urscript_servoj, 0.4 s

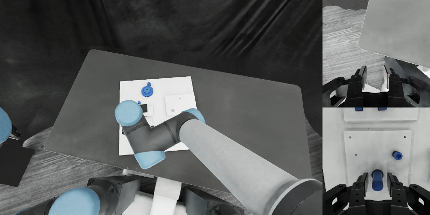R joints -142 -74 124 -141 -90 24, 285 146 43, 1 0 -100, 26 -97 0, 31. L joints -149 -121 125 -95 -90 16, 164 506 268, 0 0 -100, 26 -96 0, 29. Camera 143 26 758, 37 7 -93, 18 -98 0
servoj([-2.4728, -1.2919, 2.1694, -2.4537, -1.5776, 0.4109]) # right
rq_move(162) # right
servoj([-2.6051, -2.1114, 2.1897, -1.6501, -1.5670, 0.2737]) # left
rq_move(168) # left

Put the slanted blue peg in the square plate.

servoj([-2.4724, -1.3437, 2.1495, -2.3827, -1.5776, 0.4112]) # right
